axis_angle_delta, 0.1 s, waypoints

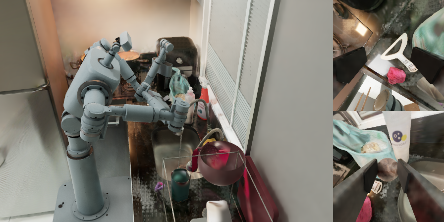R 417 131 303, 66 48 -57, 38 -88 -30, 39. L 386 415 300, -8 1 -100, 67 -74 -6, 88. Camera 157 -1492 1388, 12 82 -56, 99 -14 0

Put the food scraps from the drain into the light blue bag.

right position: 1.7 2.8 2.7; rotation: 0.73 0.24 -0.64 3.9; gripper: 2.7
left position: 0.0 0.0 0.0; rotation: 0.02 -0.80 -0.59 0.1; gripper: 8.8
